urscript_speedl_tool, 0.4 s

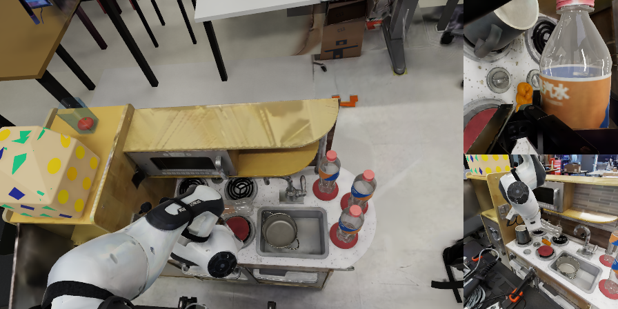R -270 948 351, -33 70 64, 8 -65 76, 65. Camera 1141, -17 85 50, 98 19 0

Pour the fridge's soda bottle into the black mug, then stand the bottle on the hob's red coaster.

speedl(in_tool([-0.027, 0.010, -0.022, 0.03, 0.77, 0.61]), a=5)
rq_move(181)
